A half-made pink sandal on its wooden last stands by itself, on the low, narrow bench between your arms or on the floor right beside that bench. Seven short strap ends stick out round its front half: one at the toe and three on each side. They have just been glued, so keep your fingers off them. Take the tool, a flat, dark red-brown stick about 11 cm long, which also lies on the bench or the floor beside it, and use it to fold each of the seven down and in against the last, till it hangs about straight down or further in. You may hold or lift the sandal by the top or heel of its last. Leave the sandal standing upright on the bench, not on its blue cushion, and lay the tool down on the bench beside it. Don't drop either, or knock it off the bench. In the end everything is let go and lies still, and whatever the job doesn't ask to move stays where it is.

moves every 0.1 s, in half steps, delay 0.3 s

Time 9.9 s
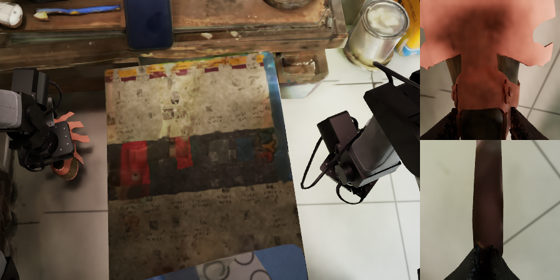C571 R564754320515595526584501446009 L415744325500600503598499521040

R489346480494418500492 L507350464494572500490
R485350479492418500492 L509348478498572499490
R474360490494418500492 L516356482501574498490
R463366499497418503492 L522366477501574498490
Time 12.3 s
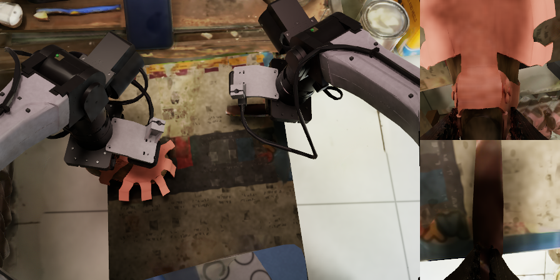C571 R518710333478598498495501600009 L455697308495600495477494403040

R457506489500476513491 L552490509507538490490
R462512488501484511492 L543490509507530490490
R466512488502488509492 L535488509507522490490
R470514489502490507492 L531488509507516492490
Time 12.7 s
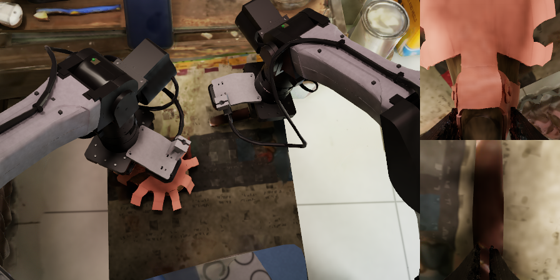C571 R513715333477597492476502597009 L462699308495600496455494411040

R472512487500492506492 L526486510507512492490
R475512486501492504492 L524486509507508492490
R477510485501494504492 L520486508507506492490
R479510485499494502492 L520484508507504492490
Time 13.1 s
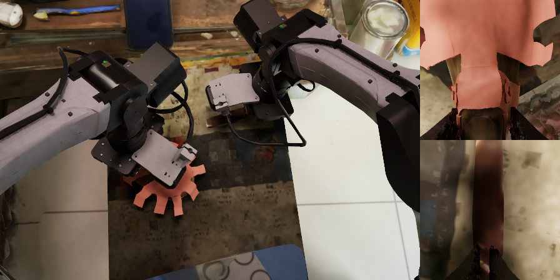C571 R511716333475597492473501596009 L464699308495600496448494415040

R479510485499494502492 L520484508507504492490
R479510485499494502492 L519486508507504492490
R481508486 L513490506504502493490
R483508487 L508492502
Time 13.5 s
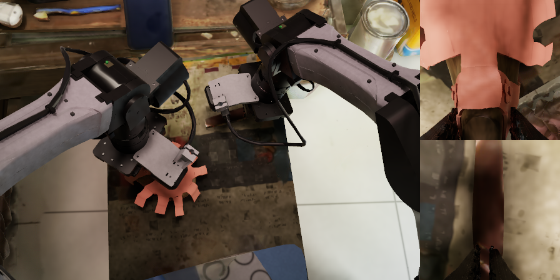C571 R511716333475596492473501596009 L465699309496600497446495416040

R483508487 L504492501
R483510487 L502492501
R483510487 L502492499
R483508487 L502492499
